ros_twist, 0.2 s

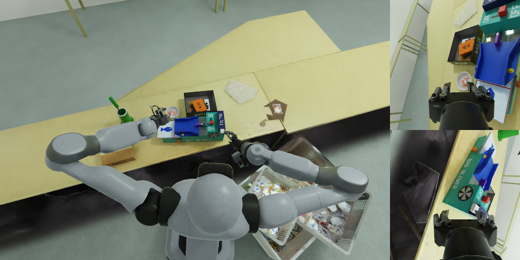R 444 -114 150, 62 39 -68, 48 49 72, 74. L 553 250 211, 72 -17 -67, -67 -39 -63, 45. Camera -95 41 1249, 46 3 -89, 6 -100 0

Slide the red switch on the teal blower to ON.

right_twist: {linear: {x: -0.041, y: 0.011, z: 0.076}, angular: {x: -0.02, y: 0.03, z: 0.03}}
right_gripper: {position: 0.033}
left_twist: {linear: {x: 0.000, y: 0.000, z: 0.000}, angular: {x: 0.00, y: 0.00, z: 0.00}}
left_gripper: {position: 0.046}
